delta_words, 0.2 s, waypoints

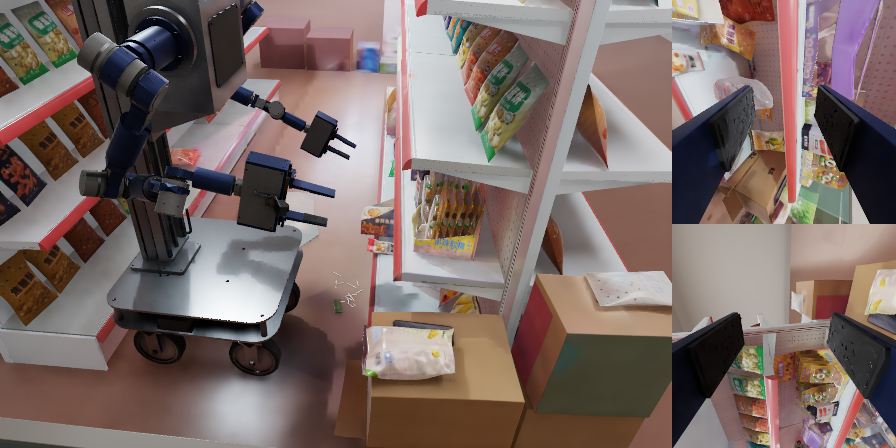R -23 555 872, 97 23 -6, -23 97 2, 64. L 51 834 1703, 89 42 -18, 42 -91 -7, 45. Head 0 63. Camera 1288, 0 56 83, 100 0 0

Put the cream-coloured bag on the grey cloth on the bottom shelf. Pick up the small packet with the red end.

R down 18 tipaway 0 close 2 L down 18 tipaway 0 close 1
